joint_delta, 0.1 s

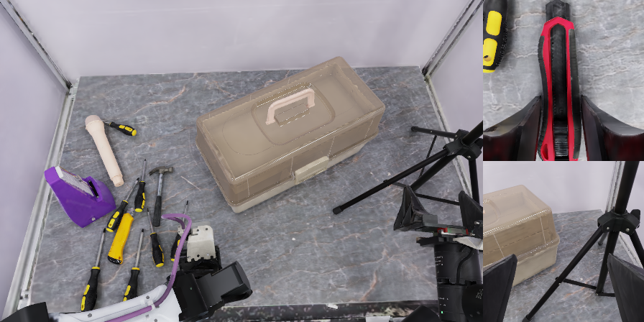R joints 31 15 29 -4 39 -5, 223 -293 305, 98 -14 13, -14 -99 -2, 89. L joints -66 79 33 -31 -38 -66, 161 134 19, 62 9 -78, 10 -99 -3, 36. Camera 28 37 842, 45 0 -89, -3 -100 -1

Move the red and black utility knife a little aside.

L499503494519498500513
